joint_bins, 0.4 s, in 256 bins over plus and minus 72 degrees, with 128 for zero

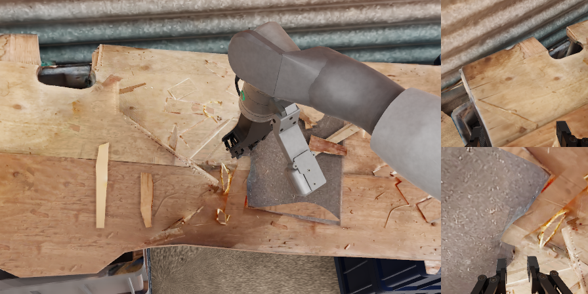R joints 98 22 -118 -68 -51 -68 18, 484 -130 43, -3 2 -100, -54 84 4, 21. L joints 2 53 -30 -104 -24 58 -55, 467 411 197, 74 -36 -57, -43 -90 1, 72. Camera 150 -2 845, 38 -10 -92, -4 -99 10

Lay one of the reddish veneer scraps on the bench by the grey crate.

133 126 110 142 61 139 49 72 128 128 128 128 128 128 128 255
